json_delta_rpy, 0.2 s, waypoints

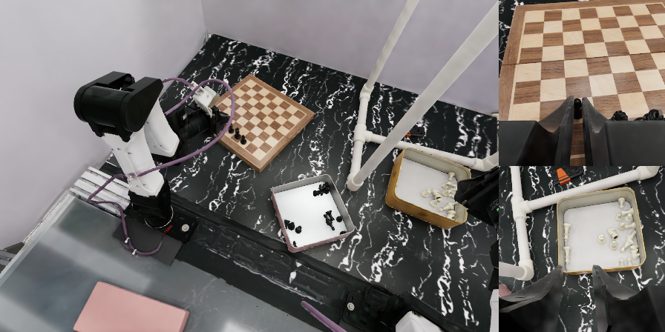R 269 -321 236, 90 -1 -43, -8 -98 -16, 30. L 351 282 59, 91 -38 -14, -39 -92 -1, 8. Camera -120 -10 712, 45 20 -87, 42 -91 1

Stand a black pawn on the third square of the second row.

{"right": {"position": {"x": 0.1, "y": 0.1, "z": 0.2}, "rotation": {"roll": 0.0, "pitch": -0.1, "yaw": 0.0}}, "left": {"position": {"x": 4.0, "y": -1.8, "z": 13.6}, "rotation": {"roll": -0.6, "pitch": -3.2, "yaw": -1.0}, "grip": 0.01}}
